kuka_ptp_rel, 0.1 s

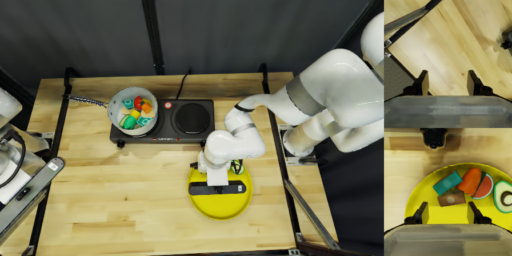R joints 16 2 -33 0 31 -74, -108 -166 56, -1 1 -100, -1 -100 -1, 64. L joints -37 -40 -39 0 79 0, -171 308 285, 0 0 -100, 80 -60 0, 59. Camera -299 -82 886, 40 -2 -91, -4 -100 1

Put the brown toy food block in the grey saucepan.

R: PTP_REL {A1 0.01, A2 0.74, A3 0.00, A4 -0.01, A5 -0.85, A6 0.02}
R: GRIP(64.0)
L: GRIP(59.6)
